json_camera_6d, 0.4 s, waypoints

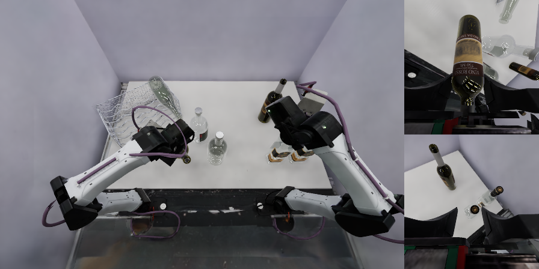R 336 -36 639, 54 -36 76, 82 42 -39, 64. L -95 58 720, -6 -3 100, 60 -80 1, 75. Camera 853, 0 -50 -87
{"right": {"position": [0.336, -0.036, 0.639], "rotation": [0.178, -0.833, -0.525, 0.821, 0.419, -0.387], "gripper": 0.064}, "left": {"position": [-0.095, 0.058, 0.720], "rotation": [-0.796, -0.603, -0.061, 0.603, -0.797, 0.012], "gripper": 0.075}}

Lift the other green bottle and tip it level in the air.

{"right": {"position": [0.302, -0.108, 0.698], "rotation": [0.115, -0.701, -0.704, 0.792, 0.492, -0.361], "gripper": 0.064}, "left": {"position": [-0.109, 0.062, 0.757], "rotation": [-0.689, -0.682, -0.247, 0.708, -0.706, -0.026], "gripper": 0.033}}
